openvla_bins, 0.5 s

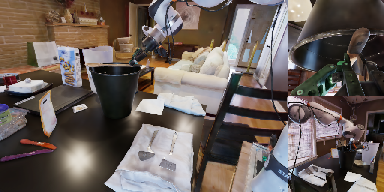R -69 -181 850, -69 72 10, 30 41 -86, 19. Camera 479, 4 -91 -41

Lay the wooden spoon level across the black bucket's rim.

128 129 128 128 128 127 0
